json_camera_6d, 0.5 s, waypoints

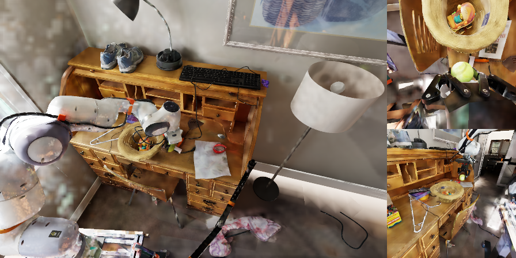R -140 101 1053, -14 59 79, 38 -71 60, 62. Camera 1028, 0 -66 -75
{"arm": {"position": [-0.140, 0.101, 1.053], "rotation": [-0.913, -0.389, 0.124, 0.382, -0.707, 0.595], "gripper": 0.062}}

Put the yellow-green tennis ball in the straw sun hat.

{"arm": {"position": [-0.251, 0.013, 1.099], "rotation": [-0.999, 0.016, 0.035, 0.011, -0.755, 0.655], "gripper": 0.022}}
